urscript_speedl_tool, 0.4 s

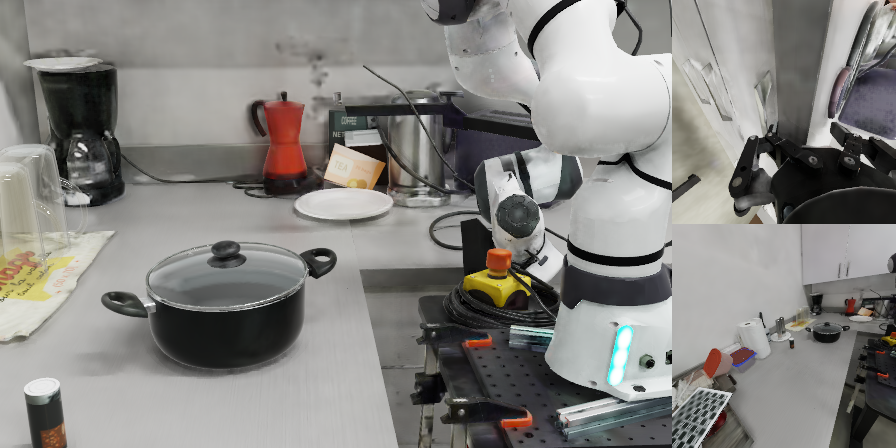R 366 603 1493, 19 59 78, -2 -79 61, 88. Camera 577, 0 32 95, 100 0 0

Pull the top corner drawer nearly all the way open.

speedl(in_tool([-0.003, -0.037, -0.007, 0.00, 0.00, 0.00]), a=5)
rq_move(0)
